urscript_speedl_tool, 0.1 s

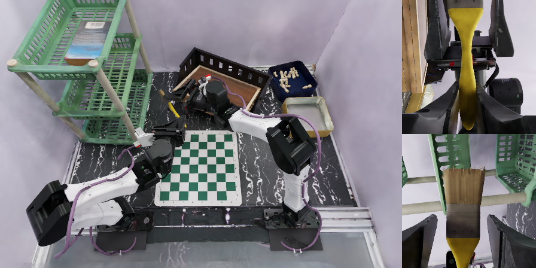R -123 716 557, -90 14 42, 12 99 -8, 60. L -79 704 467, 8 8 99, -7 -99 8, 17. Camera 948, -1 86 50, 100 2 0

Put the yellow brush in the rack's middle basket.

speedl(in_tool([0.074, -0.002, -0.089, 0.00, 0.00, 0.00]), a=5) # right
rq_move(90) # right
speedl(in_tool([0.012, 0.055, -0.058, -0.32, -0.09, 0.21]), a=5) # left
rq_move(255) # left
